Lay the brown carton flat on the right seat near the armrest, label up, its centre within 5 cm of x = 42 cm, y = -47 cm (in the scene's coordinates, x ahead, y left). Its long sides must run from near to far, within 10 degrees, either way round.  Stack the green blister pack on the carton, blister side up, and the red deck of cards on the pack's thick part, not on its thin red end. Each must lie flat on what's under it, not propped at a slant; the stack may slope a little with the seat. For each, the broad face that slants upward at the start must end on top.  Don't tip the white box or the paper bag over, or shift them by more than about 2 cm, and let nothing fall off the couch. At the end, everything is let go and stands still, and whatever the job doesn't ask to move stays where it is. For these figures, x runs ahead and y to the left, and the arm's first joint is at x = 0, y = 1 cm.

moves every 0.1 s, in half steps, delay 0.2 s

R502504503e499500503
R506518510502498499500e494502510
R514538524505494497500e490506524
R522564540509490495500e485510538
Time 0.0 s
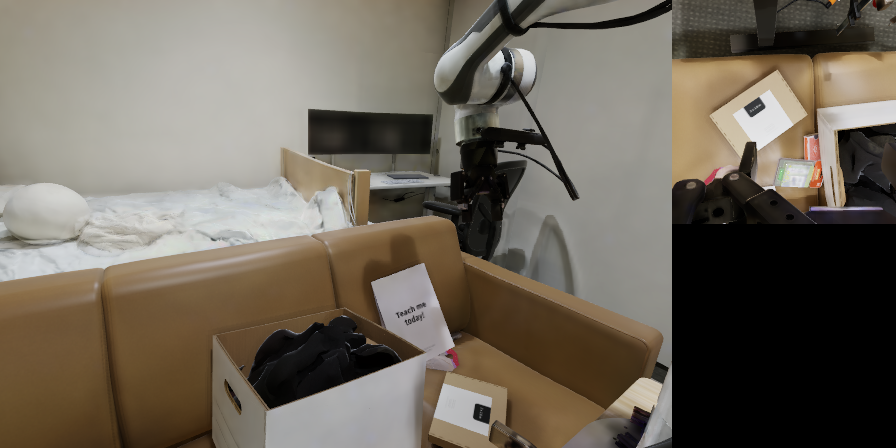C515 R578547418508595470411494456088e593440329

R533592555510484492500e480514555
R543618561510478490500e477520570
R548640562512474489500e475528583
R550656561513470490500e477534591
R547670556512464493500e481542598
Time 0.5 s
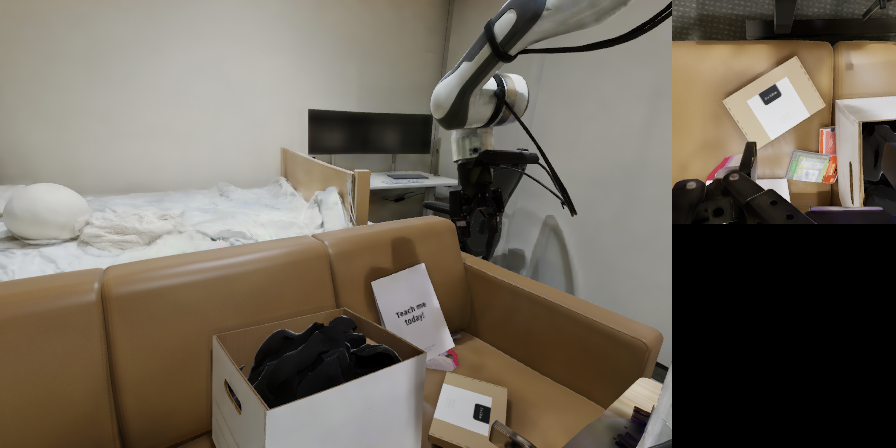C515 R583562427514596477414500449088e590443338

R543678549512460498500e487550604
R537686537510458501500e494560609
R527692524510456506500e502568611
R514692508510454510500e510574609
R500690491509452516500e518582607
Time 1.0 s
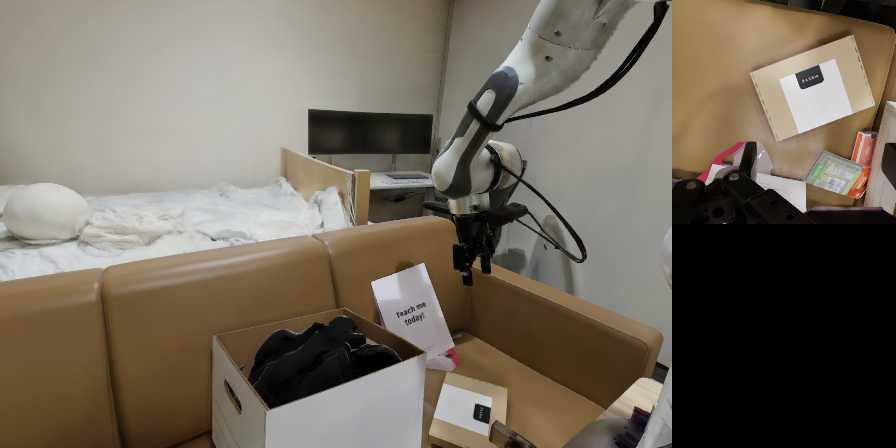C515 R590595436520597488428506431088e588452356

R484684475509454520500e526586600
R469672460509456525500e534590593
R455656447509458529500e538592584
R444638440510462534500e542592575
R436618435511466535500e545588564
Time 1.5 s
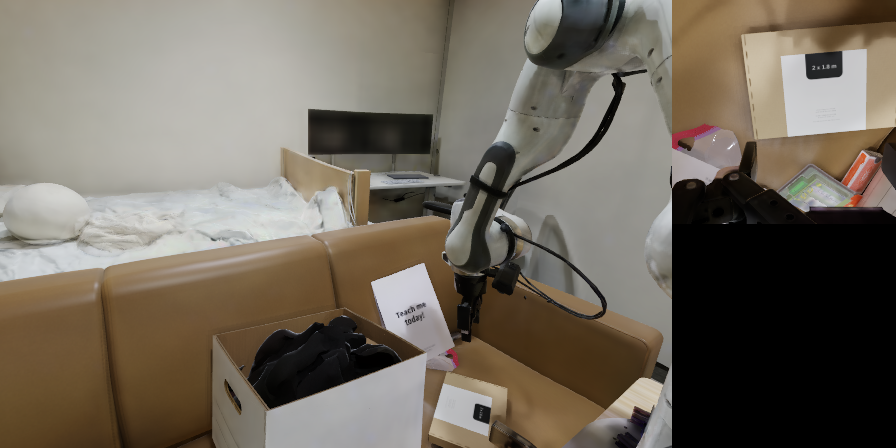C515 R587629432510599498449504414088e590468374

R433598434511472535500e546584554
R433578434511476533500e546578545
R436558439510480531500e543568536
R443540447508484527500e538556527
R452526458506492524500e533542518
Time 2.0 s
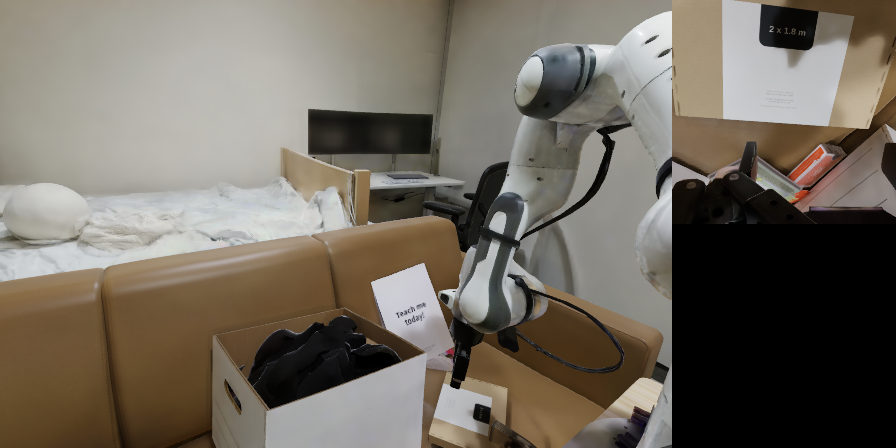C515 R575649420490599504465500406088e596483385

R464512472505496518500e526526510
R479502482504496511500e518512504
R490494490504498507500
R499492494
R499490494
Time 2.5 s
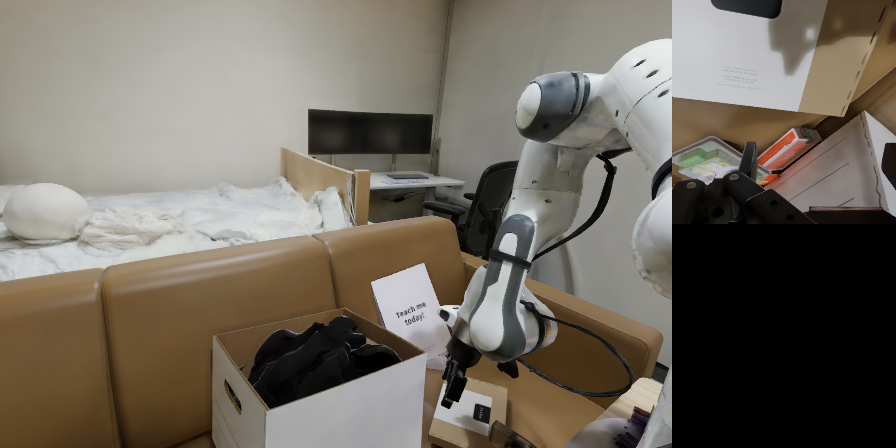C515 R569653416480598506468499405088e600490388

R500492491
R500492491
R500492491
R502494495
R501494497
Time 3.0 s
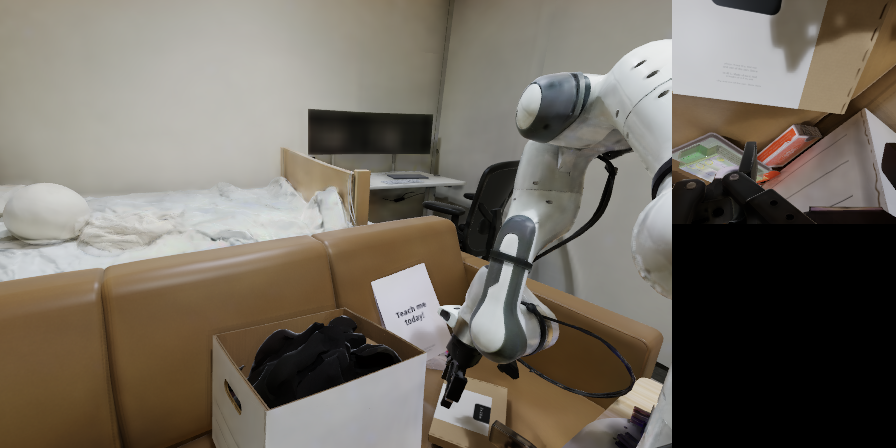C515 R569653415479598507468500405088e600490388

R500496500
R500496500
R501496502
R501496502
R501496502
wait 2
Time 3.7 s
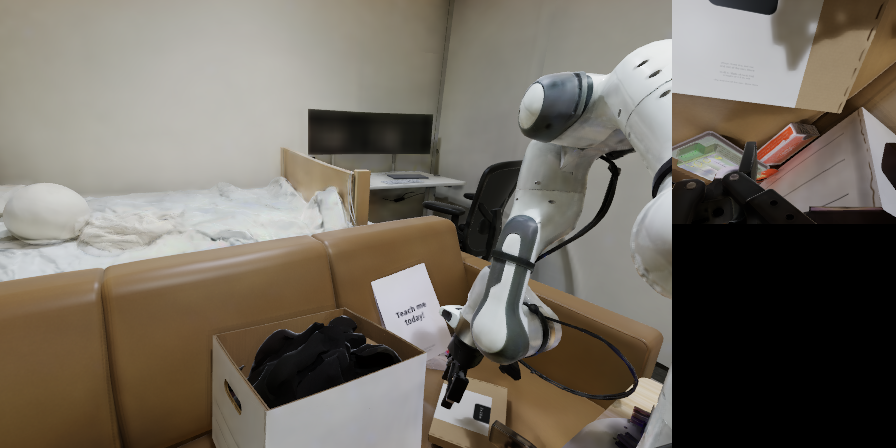C515 R569652415478597507469500405088e601490388

hold
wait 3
R488528495499484498500
R477554492499466498500
R466580489499452498500
R460602490498446501500
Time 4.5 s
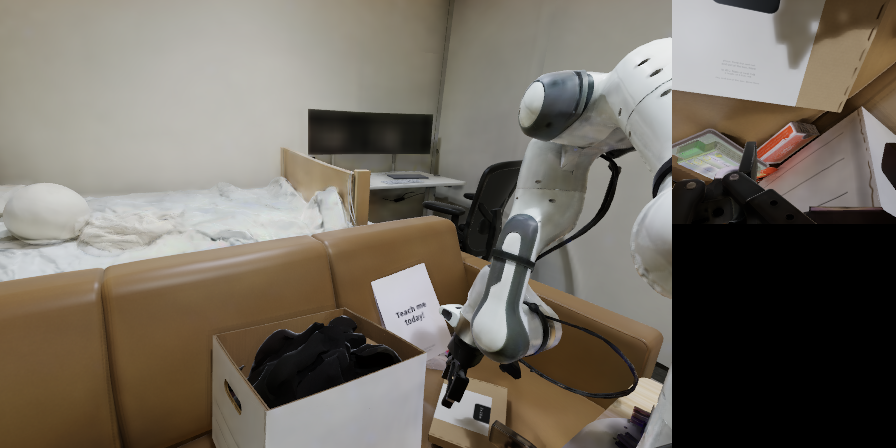C515 R568653414478597506474500404088e601492389

R463614495498454501500
R469618499500462500500
R480614502500476500500
R486608503500484500500
R496592505500490500500
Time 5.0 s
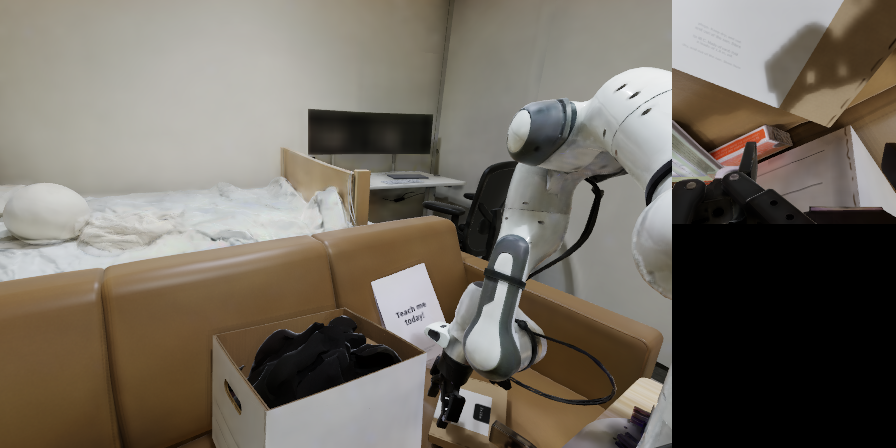C515 R563667412477597500498499400088e599502392

R504578507502492499500
R515556510502494499500
R525540511
R539528508501488497500
R552522503501480497500
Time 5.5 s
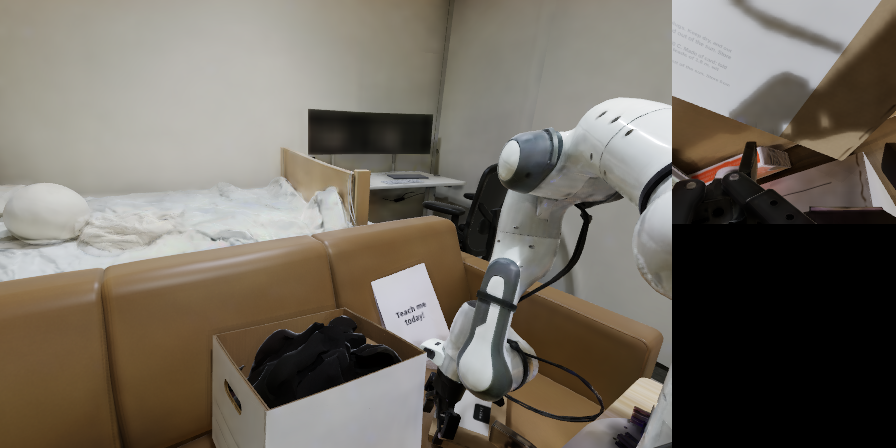C515 R563676412477597499500500400088e600512393

R575518499500470496500
R590516498500462496500
R606514501499458494500
R615510505500456491500
R619508512501456490500
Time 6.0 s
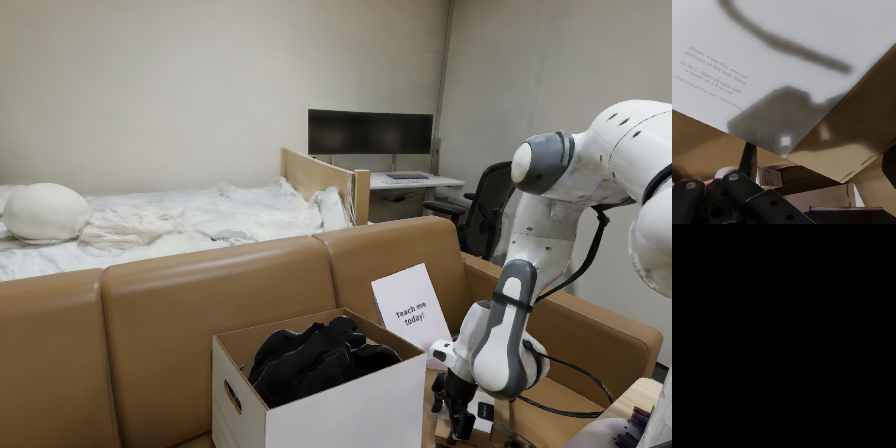C515 R572677412479598497517500401089e608512393

R615504514502456492500
R611506518503456494500
R608506522506456494500
R607508527509456495500
R606510530510456497500
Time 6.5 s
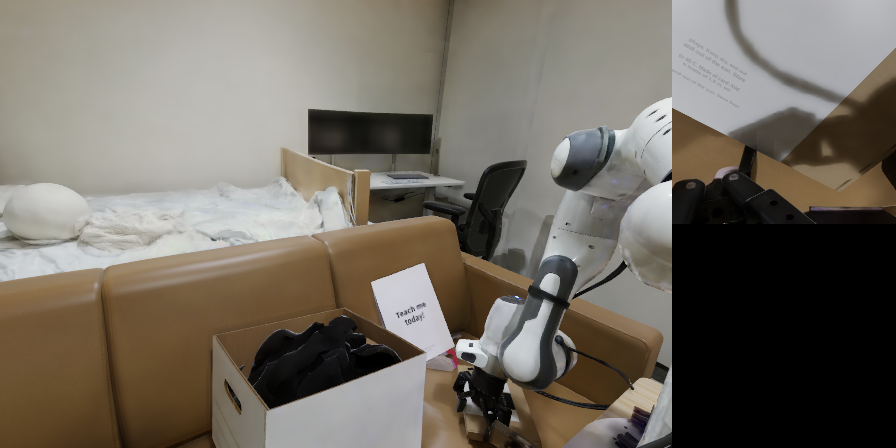C515 R592676415483598494542501409089e624511388

R602510535510456497500
R598510539511456499500
R595510543510458497500
R593514547508458498500
R590516551507460496500
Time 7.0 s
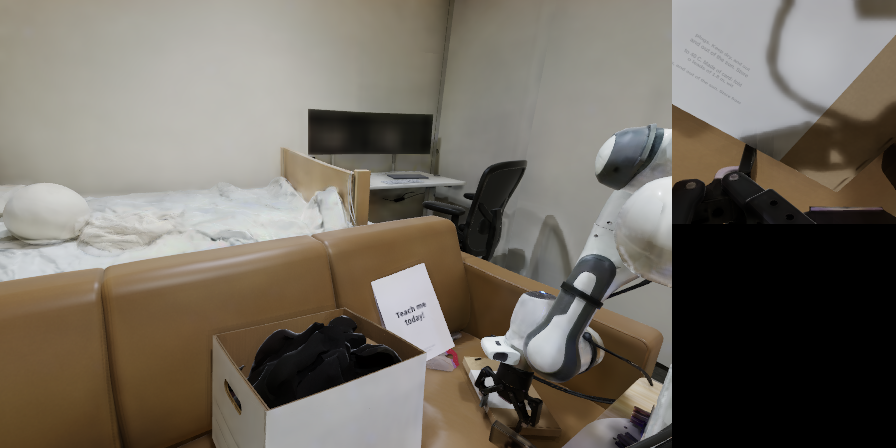C515 R611674420486599495564506423089e639511381

R588520554507460496500
R585522558504460495500
R583526559503462494500
R577526560503464494500
R574528559502466492500
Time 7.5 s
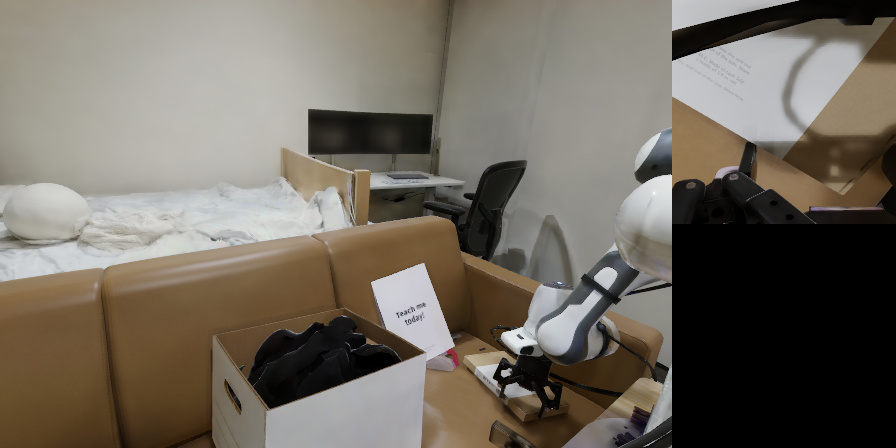C515 R627673428490599495582505442089e648512375

R548512537502478495500
R524496514501488497500
R501472497500500500500
R492450490500508500500
R478434498497526499500
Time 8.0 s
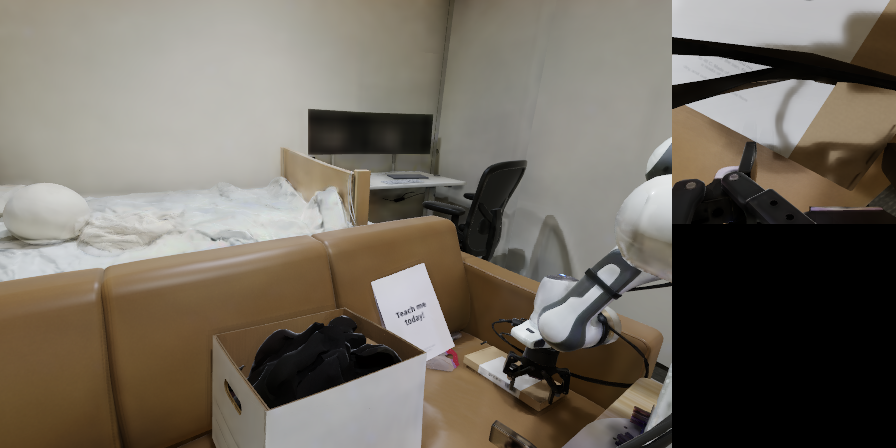C515 R635671435494600496589504454089e651512373

R467426507497542499500
R459424513496552497500
R455428518496556497500
R456430520496558497500
R455432523496560497500
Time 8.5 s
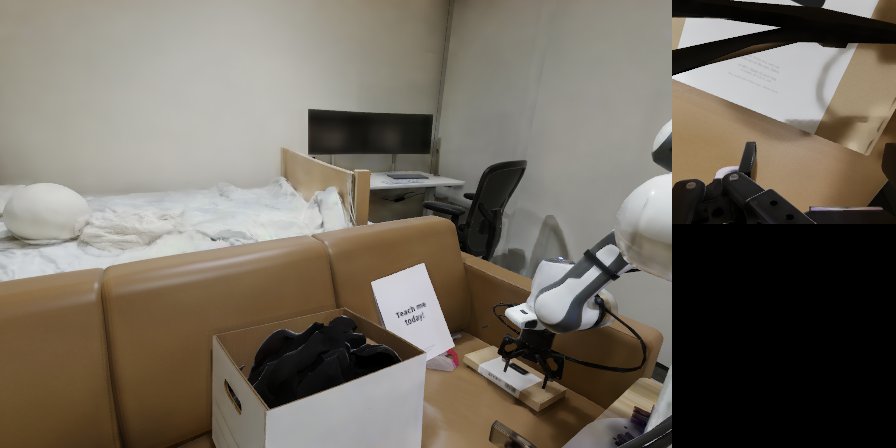C515 R629658440492600498577505436089e649503373

R458432523496560497500
R460432522496560497500
R475454512498544497500
R489474501498528497500
R502492495498516497500
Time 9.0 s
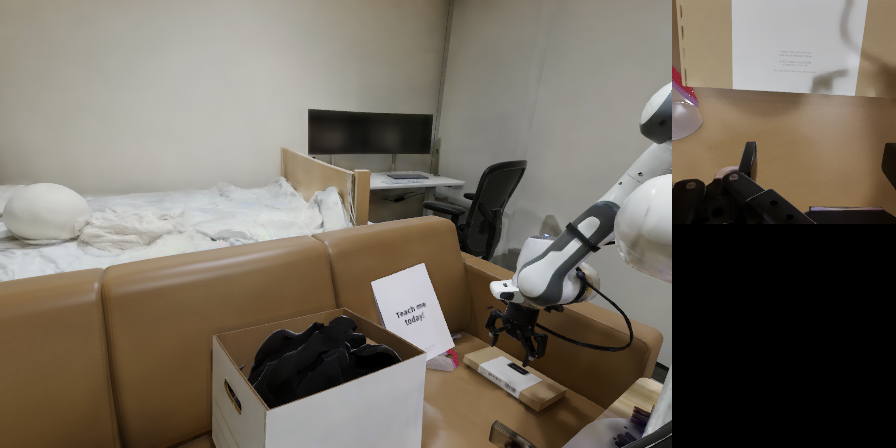C515 R620646446491600500552505415089e643494374

R507502492496512497500
R510506492498510497500
R510506494498508497500
R509506495
R506504499
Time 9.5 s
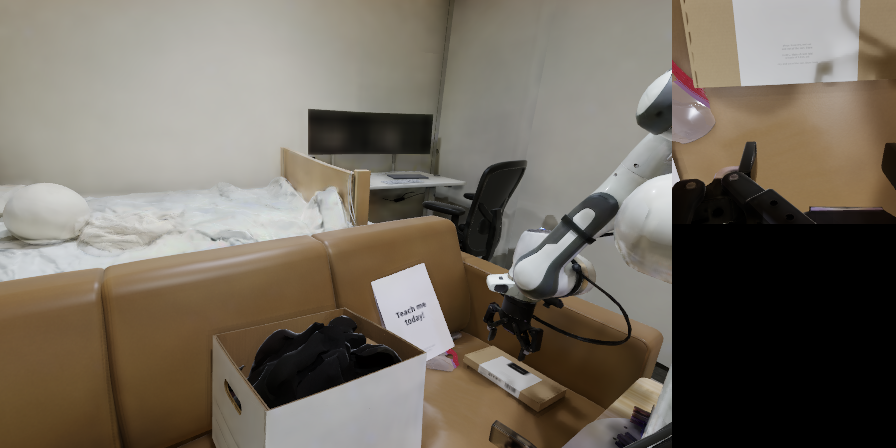C515 R620644445491600500547504412089e641491375

hold
R500500504
R500498504
R502498503
hold
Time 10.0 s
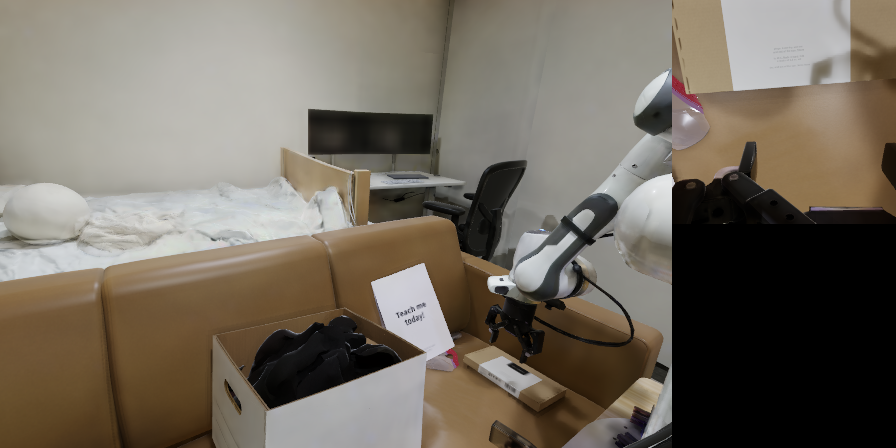C515 R620645445493600499545502411089e641491375

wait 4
R499502503e504504500
R497504502501504502500e503504501
R493504504499510503500e499506503
R490508506497518502500e497508506
R486510508497526502500e491510509
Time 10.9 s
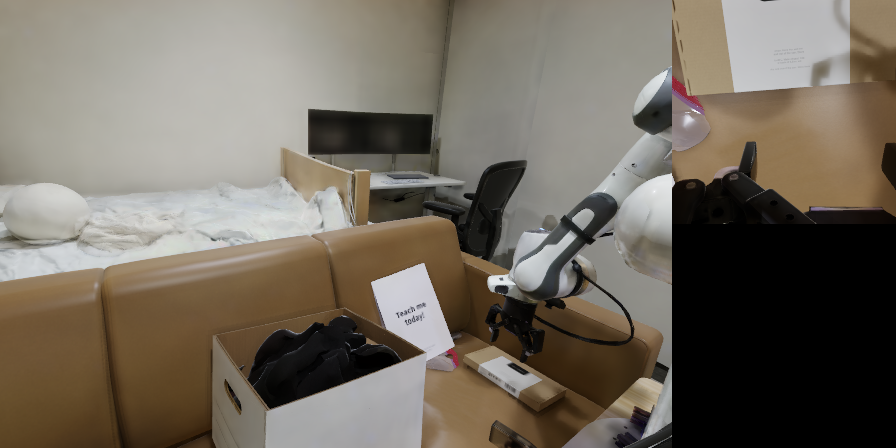C515 R621645445493600499544502410089e640491375

R480514509495534503500e485512515
R476518511492540502500e481516520
R474520515490546503500e476518523
R470524517489552501500e475522525
R469528518488558502500e472526527
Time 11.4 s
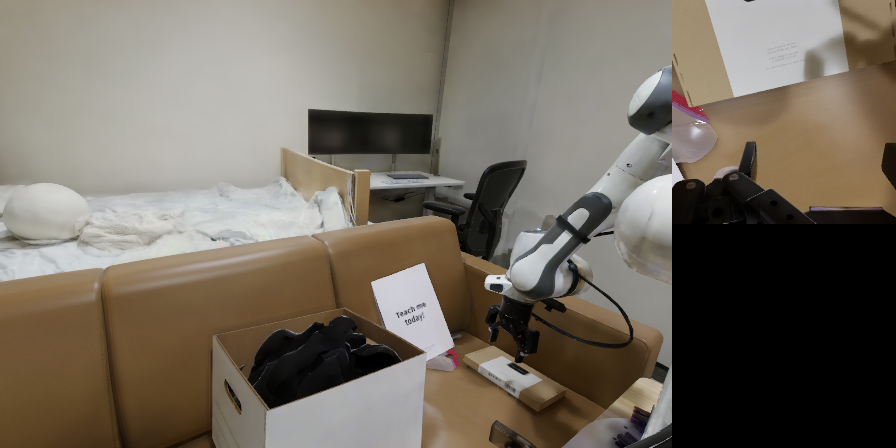C515 R618645445492600498526500403089e638491377

R467530514485562502500e470530528
R464534513483568503500e468532529
R461534513482572501500e465532531
R459536513481576499500e463534532
R455536514479578500500e460534531
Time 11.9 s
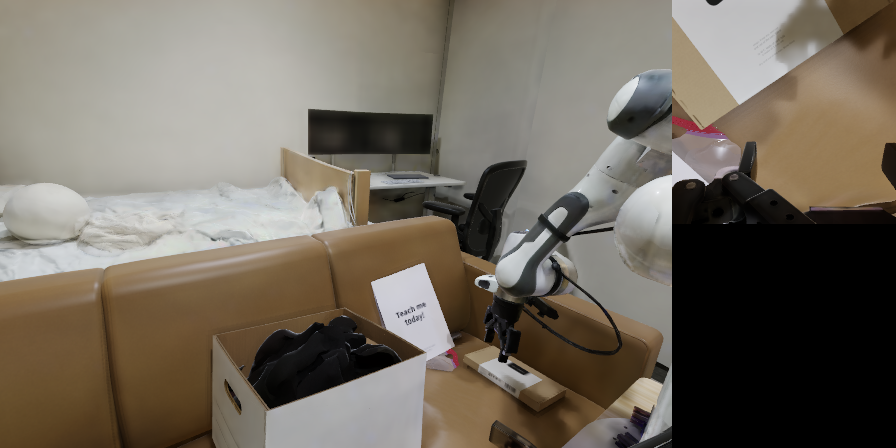C515 R612648448490599495487494401089e632493381

R452536513478580498500e458536531
R449536510477582499500e455536530
R446536510476584498500e453538531
R443538509476586498500e450538530
R440538508476588498500e449538528
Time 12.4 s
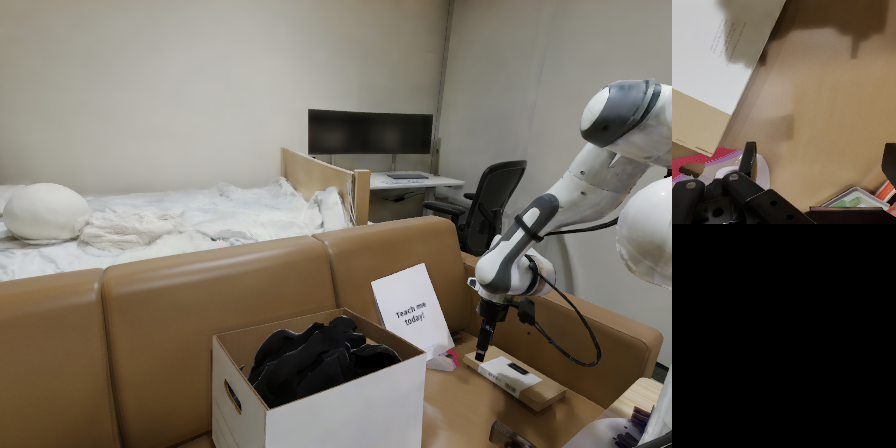C515 R603651450488599491440485421089e625496385

R439538506475590496500e448540527
R437538506475590496500e447540525
R434536505474588494500e446540523
R433536503474588494500e445540521
R432536501474588494500e446540519
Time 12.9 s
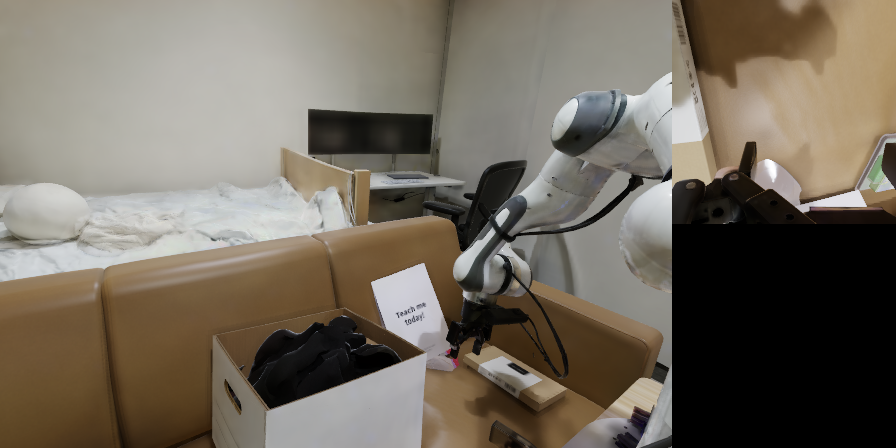C515 R592655452485598487407481468089e615499389

R431536500474586494500e446540519
R430536498472584495500e447540516
R429534496472584495500e448542513
R427534497473582497500e448540513
R428532494473578497500e449540510
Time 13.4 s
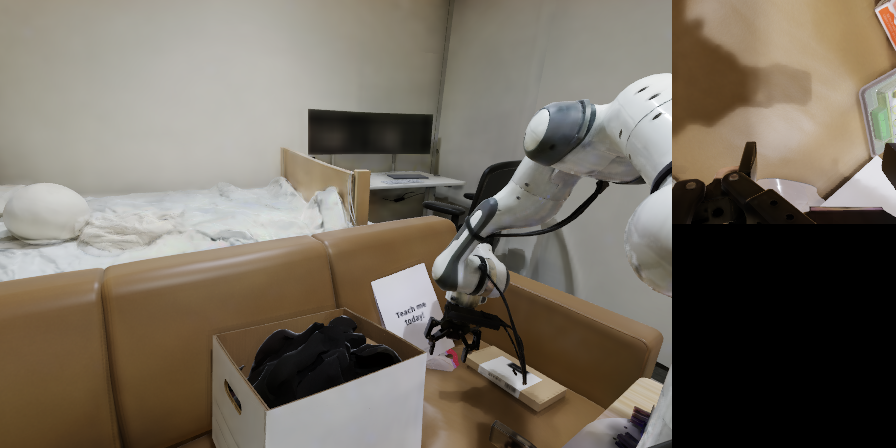C515 R580658453482597485404485523089e605503392

R429532492473576497500e450540509
R431532491473572497500e454540507
R431530491473568497500e456538507
R434530489473564497500e457538506
R436528488476560498500e461538504
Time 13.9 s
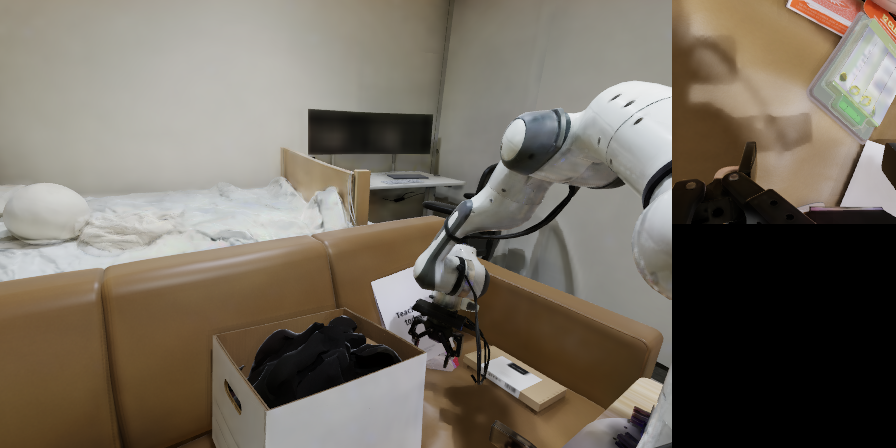C515 R568660454478596483425494566089e596506393

R440528487476556498500e463536503
R444526486477552499500e467534502
R448526485478546501500e471534502
R453524485480542502500e475532500
R457524485480536502500e478530501
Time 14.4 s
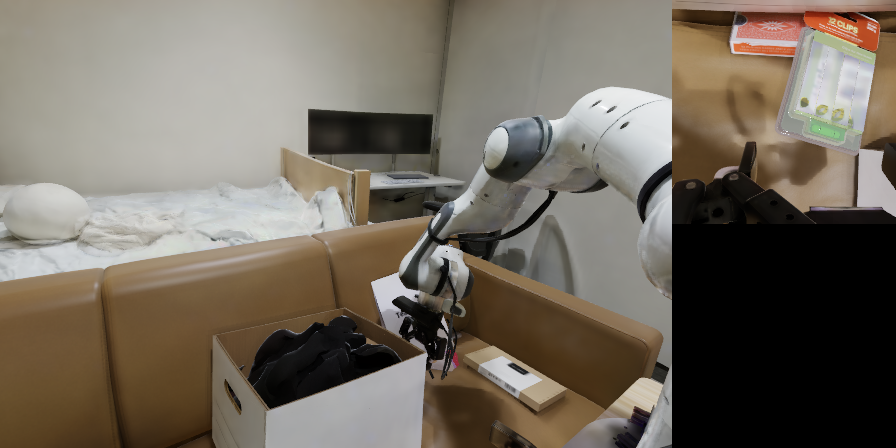C515 R559661454475595482452504588089e589508393

R463522484483528503500e482528501
R468522484485522502500e487528501
R475520484486516503500e492526502
R481520483489510504500e497524502
R486520483490506506500
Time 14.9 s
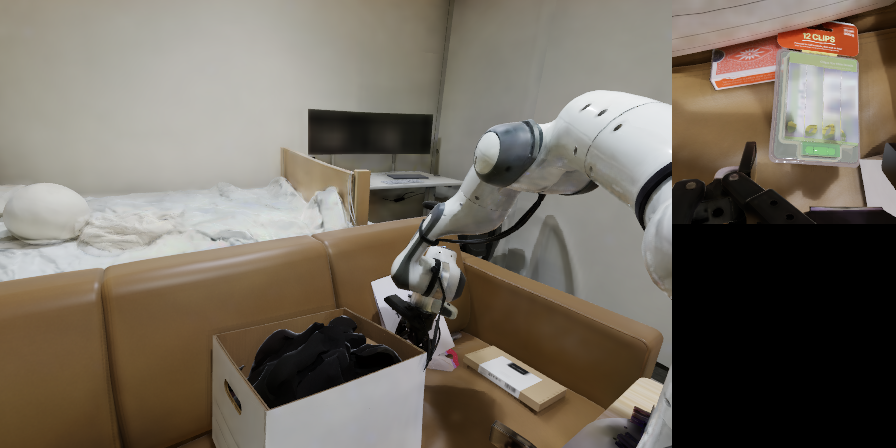C515 R554662454474595482468509594089e586510392

R489520484490504506500
R487518484490504506500
R486518483490504506500
R489516488492502507500
R492512493
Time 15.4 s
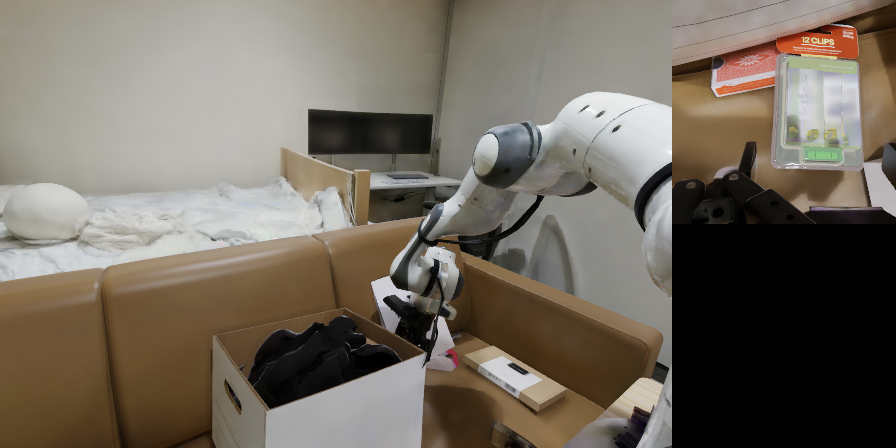C515 R553663453473594480470511595089e586511393

R494506497
R496500500
R497496499
R497496499
R499496498
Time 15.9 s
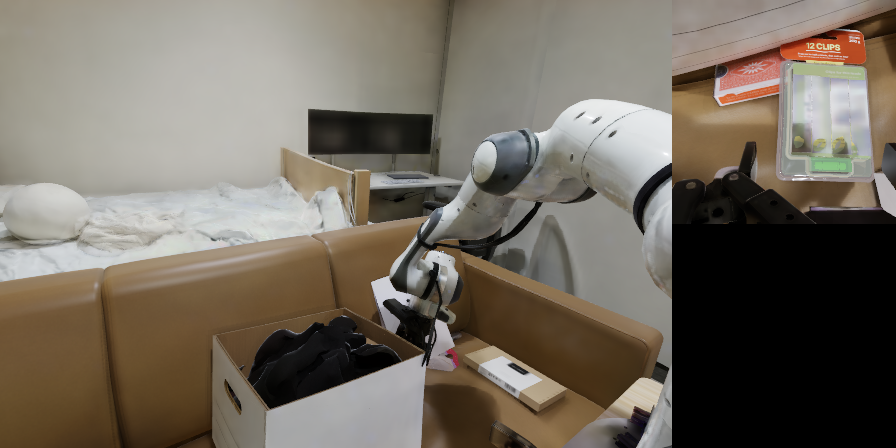C515 R552665452472593478471513595089e586513393

R499496498
R501496497
R501496497
R502498499
R503498496
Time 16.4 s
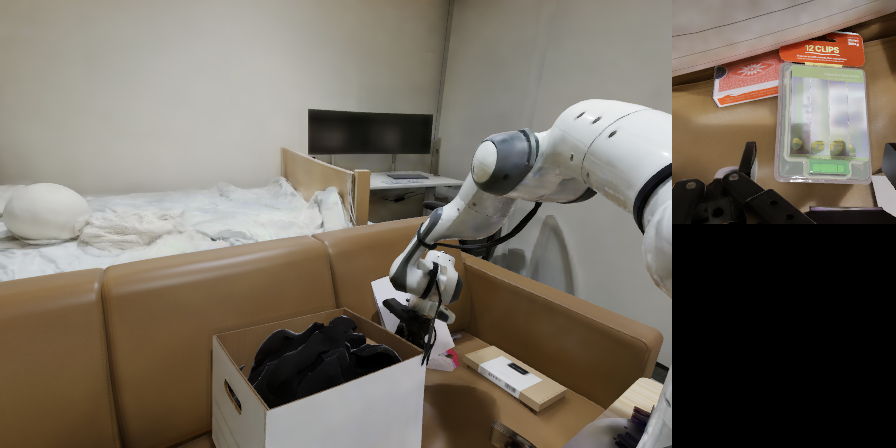C515 R552665452471593479470512595089e586513393

R501498497
R501498497
R500498496
R501498497
R503498496
R503498496
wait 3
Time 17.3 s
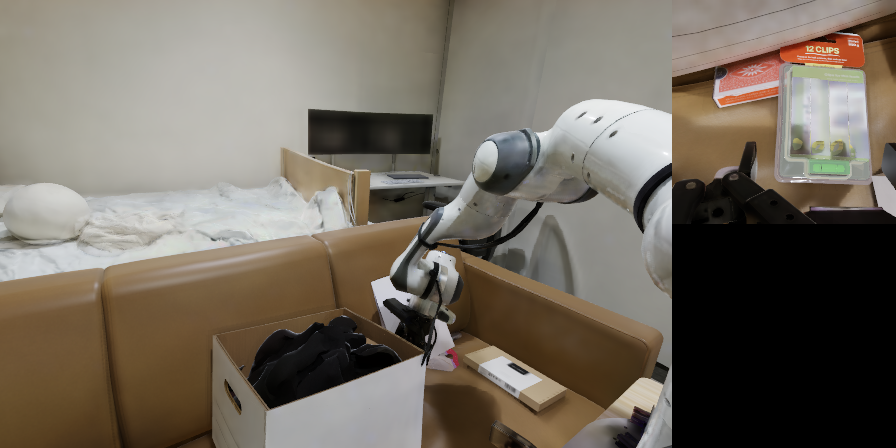C515 R552665452471593478470512595089e586513393

hold
hold
hold
hold
hold
hold
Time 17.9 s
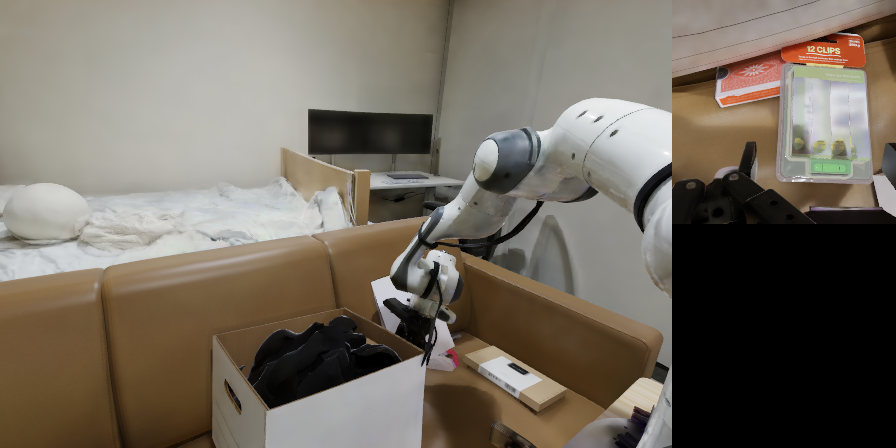C515 R552664452471593478470513595089e586513393

hold
R484526504
R468550509502502499500
R454570512
R448582518
R450584521503504498500
R463578520505506497500
R475570521505506497500
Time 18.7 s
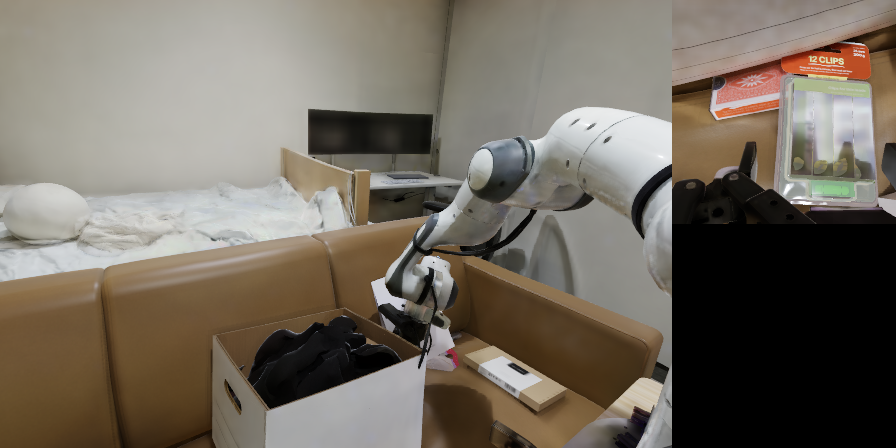C515 R547671450471593477468513594089e584518393

R484560520503506498500
R488552520503506498500
R492546518503506498500
R490544515503506498500
R491542512503506498500
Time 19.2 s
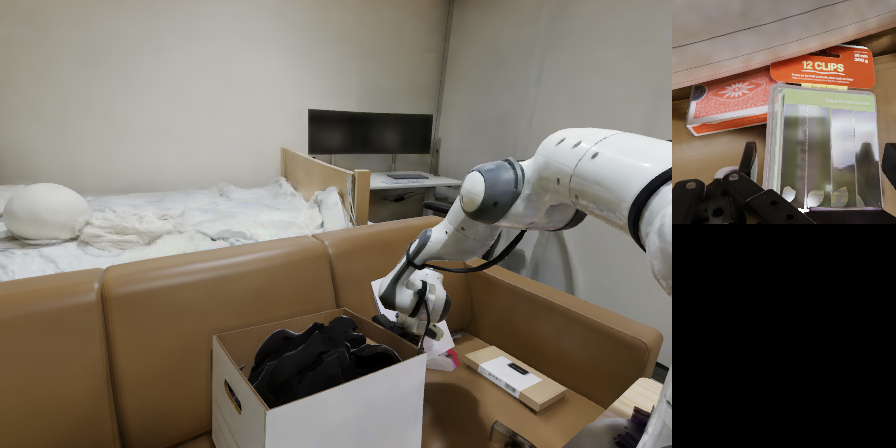C515 R545678451471593478469512594089e582526392

R490542510
R489538513
R489534513
R490528515
R490524515
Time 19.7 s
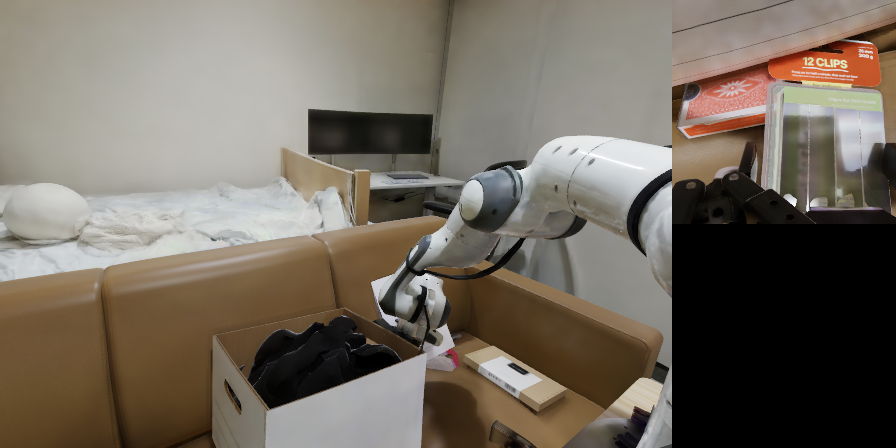C515 R545681450471593478469512594089e582529392

R492524514
R491524512
R494522510
R496520509
R498516508
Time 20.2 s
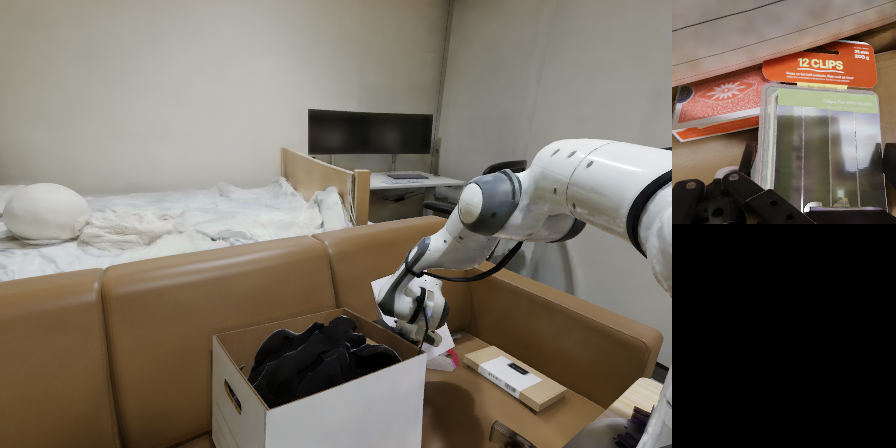C515 R544682451471593479470512595089e581531392

R499508507
R501502506
R502496503
R503494501
R503496498
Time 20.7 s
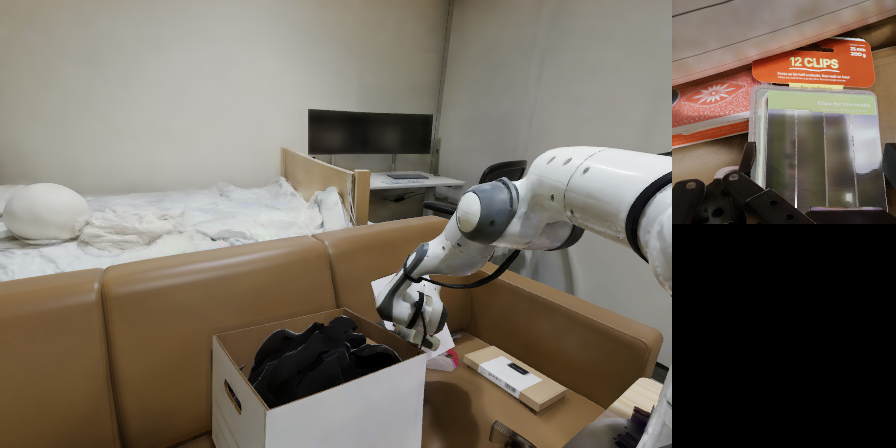C515 R543685452471594481472511595089e581534391

R503496496
R503496496
R503496496
R503496496
R503496496
R503496496
R503496496
R503496496
